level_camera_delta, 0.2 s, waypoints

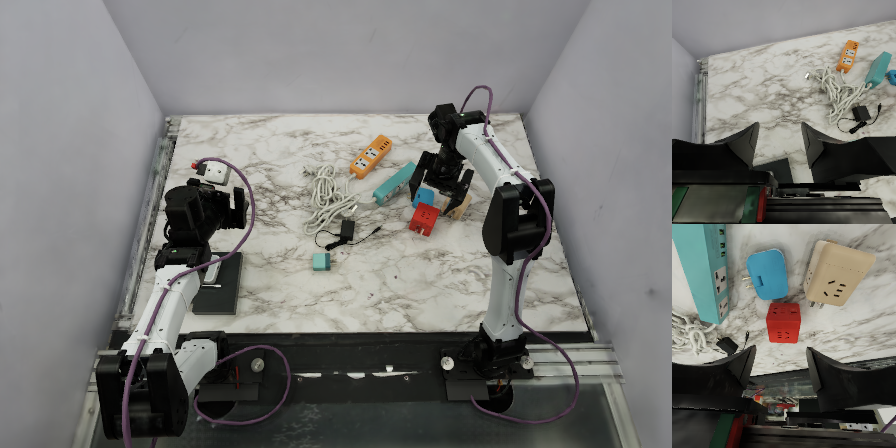R 244 854 549, 0 100 3, 90 2 -43, 82. L -241 777 504, 21 35 91, 97 0 -23, 68. Camera 960, 0 87 49, 100 0 0

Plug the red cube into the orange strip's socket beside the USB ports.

R499514500500500501501 L500500500500500500501
